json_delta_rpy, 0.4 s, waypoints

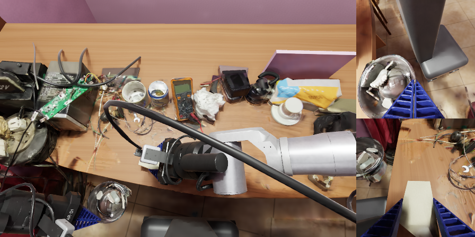R 217 105 49, 7 70 -71, 99 -11 -1, 56. L 45 249 50, -17 -69 -70, -93 36 -12, 4. Camera 133 4 703, 32 4 -95, 3 -100 -3

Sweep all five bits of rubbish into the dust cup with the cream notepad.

{"right": {"position": {"x": 5.8, "y": -24.8, "z": 0.0}, "rotation": {"roll": -0.3, "pitch": 0.0, "yaw": 0.5}, "grip": 0.44}, "left": {"position": {"x": 20.3, "y": -9.3, "z": 5.0}, "rotation": {"roll": -0.2, "pitch": -0.7, "yaw": 3.1}, "grip": 0.00}}
